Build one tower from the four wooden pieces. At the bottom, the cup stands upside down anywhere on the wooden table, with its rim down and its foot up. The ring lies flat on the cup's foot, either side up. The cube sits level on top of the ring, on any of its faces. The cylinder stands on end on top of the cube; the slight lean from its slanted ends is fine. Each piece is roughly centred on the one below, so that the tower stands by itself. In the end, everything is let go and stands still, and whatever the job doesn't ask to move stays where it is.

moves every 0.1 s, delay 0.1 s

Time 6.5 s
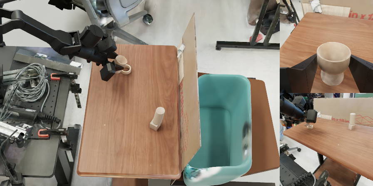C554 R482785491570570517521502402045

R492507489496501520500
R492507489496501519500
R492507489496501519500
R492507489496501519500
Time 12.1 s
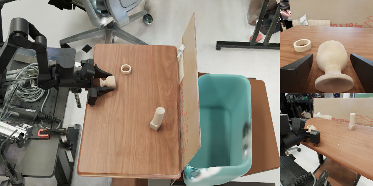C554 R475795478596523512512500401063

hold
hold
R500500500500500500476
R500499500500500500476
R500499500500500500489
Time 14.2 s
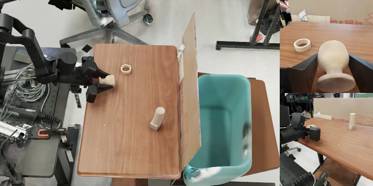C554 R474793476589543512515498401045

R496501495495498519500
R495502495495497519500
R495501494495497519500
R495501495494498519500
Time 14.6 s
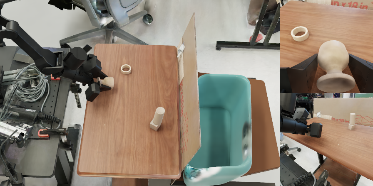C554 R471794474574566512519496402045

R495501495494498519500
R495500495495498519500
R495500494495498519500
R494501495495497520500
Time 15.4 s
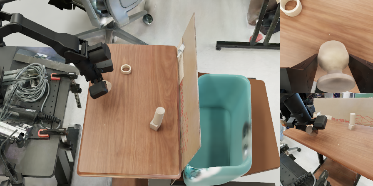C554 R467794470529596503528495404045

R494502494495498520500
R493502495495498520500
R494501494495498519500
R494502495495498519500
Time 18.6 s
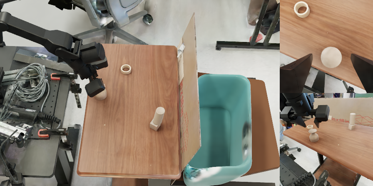C554 R464782467539591515536499407065

hold
hold
R508501507
R526505526501503498500
R544510552501506496500
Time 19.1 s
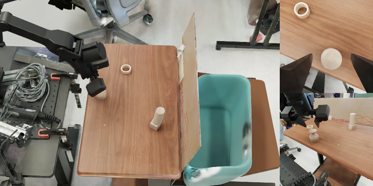C554 R471784473540590514534499406065

R550514570502508494500
R543515572503507494500
R526512552503505496500
R511505522502502498500
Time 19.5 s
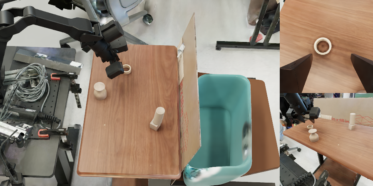C554 R485789497547587513527500404065

R502501504
hold
hold
hold
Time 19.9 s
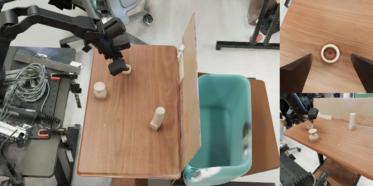C554 R485789497548587512526500403065

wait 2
R503510500
R508529502
R509534502
R504521501
R501505500
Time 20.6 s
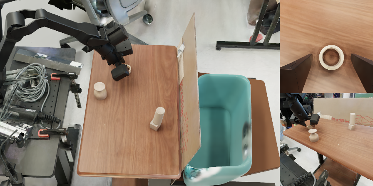C554 R488799497547587512526500403065

hold
hold
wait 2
R500500500500500500467
R500500500500501500467
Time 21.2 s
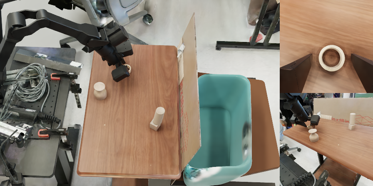C554 R488799497547587512526500403051

R500499500500500500481
hold
R500499501500500500495
R501499500500501500495
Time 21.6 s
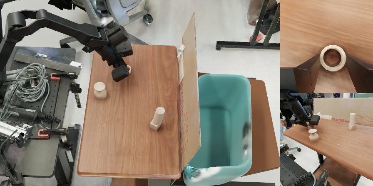C554 R488799497547587513526500403037

R500495500500500500505
R500490500
R500487500
R500487500
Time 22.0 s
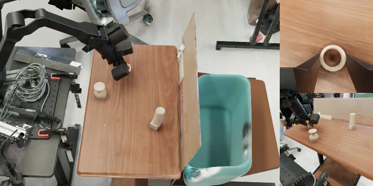C554 R488796498547587513526500403037

R499493500
R500498500
hold
hold
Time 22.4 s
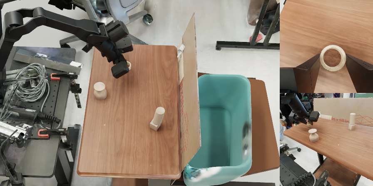C554 R488794498548587513526500403037

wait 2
R496495492500502500500
R485484471500506500500
R471472448500510500500
R458467435500513500500
R450471437500514501500
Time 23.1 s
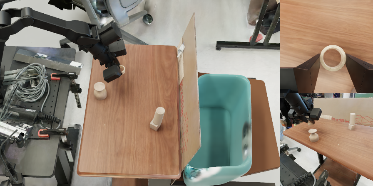C554 R475783477549587506512500401037

R452479449500512501500
R466488469500508501500
R485496488500503500500
R497500498
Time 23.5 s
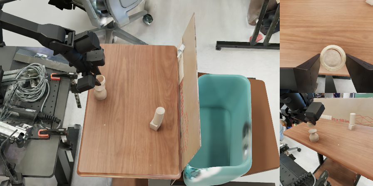C554 R464778467549587501502500400037

hold
hold
hold
R500508500
R500521500
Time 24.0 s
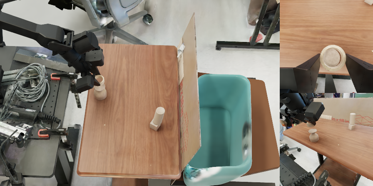C554 R464779467549587501502500400037

R500525500
R499515500
R500503500
hold
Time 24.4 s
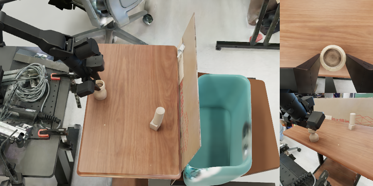C554 R464785467549587501502500400037

hold
hold
R500500500500500500519
R500500500500500500519
R500499500500500500512
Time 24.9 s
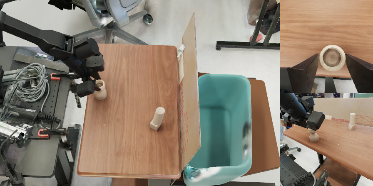C554 R464785467549587501502500400059

hold
R499495500
R496492500
R495489499
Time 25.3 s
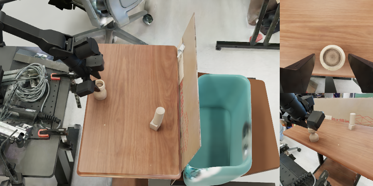C554 R463783467549587501502500400055

R495489500
R496489499
R496489500
R497493500
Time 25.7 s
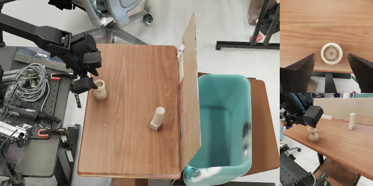C554 R462779466549587501502500400055

R499498500
hold
hold
R508498497499501499500
R529494489499501495500
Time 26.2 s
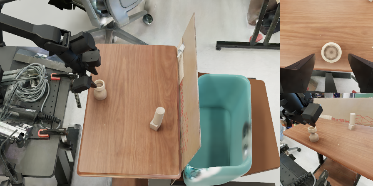C554 R462778466549587501502500400055

R556490478497502490500
R575488465496504486500
R583490455494505484500
R581494448493505484500
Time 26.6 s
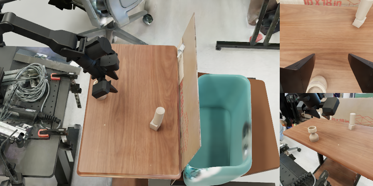C554 R489775454563577494497495400055

R571498448493504485500
R553501455494503488500
R532501470496502493500
R513501488498501497500
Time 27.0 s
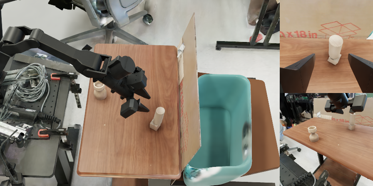C554 R512776435574565485491487401055

R503500498
hold
hold
hold
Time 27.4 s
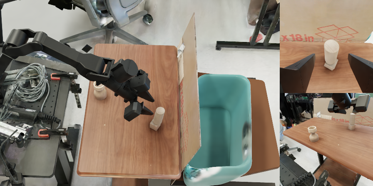C554 R513777435575565485491487401055

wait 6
R509509498
R524528493
R527535493
R514521496
R503506499
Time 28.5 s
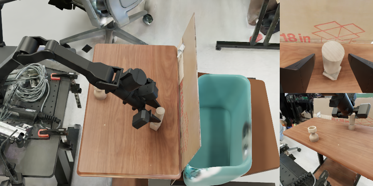C554 R520786433574565484491487401055

hold
hold
hold
R500500500500500501466
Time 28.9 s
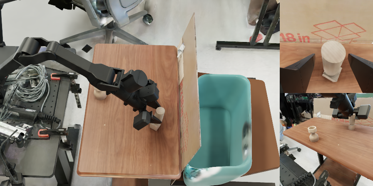C554 R520786433575565484491487401055

R500500500500500500466
R500499501500500500480
R500501500500500500495
R500501500500500500495
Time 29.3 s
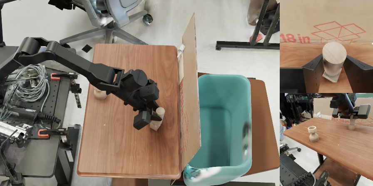C554 R520786433575565484491487401028

R500501499500500500495
R500497501500500500505
R500494500
R500491500
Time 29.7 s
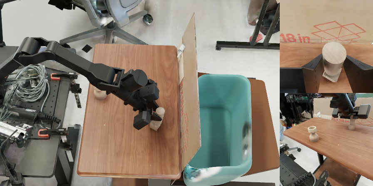C554 R520786433574565485491487401028

R500489500
R500492500
R501496500
hold
